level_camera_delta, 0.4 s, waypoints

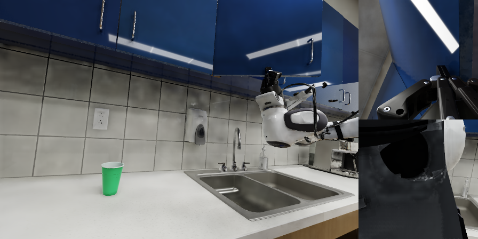R 375 -292 631, 6 -94 34, 7 34 94, 0. Camera 297, 0 -6 100, 100 -8 0

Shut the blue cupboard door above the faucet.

R520498581493498471501
